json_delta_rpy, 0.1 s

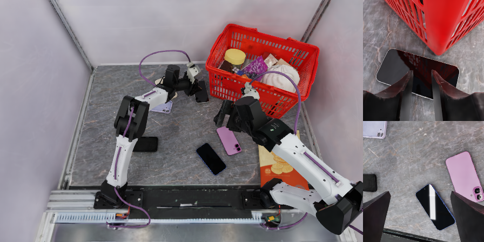R 262 -134 223, 72 26 -64, -1 -92 -39, 83. L 539 -42 76, 41 -84 -35, -90 -43 -3, 24. Camera -155 11 968, 49 3 -87, 1 -100 -3

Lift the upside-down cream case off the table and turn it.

{"left": {"position": {"x": -1.1, "y": 0.1, "z": -2.4}, "rotation": {"roll": 0.1, "pitch": 0.2, "yaw": -0.1}}}
